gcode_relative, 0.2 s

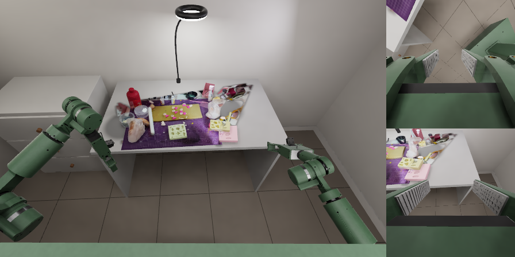R 671 -429 174, 75 -2 -66, -2 -100 2, 85. L 534 354 194, 0 0 -100, -70 -72 0, 50. Base. Camera 114 -2 905, 67 -1 -74, 0 -100 1

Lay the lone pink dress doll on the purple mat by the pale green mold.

T2 G91 G1 X0.0 Y0.0 Z0.0 A0.0 B0.0 C0.0 S51.6
M100 (base) 1.5 -0.3 0.0
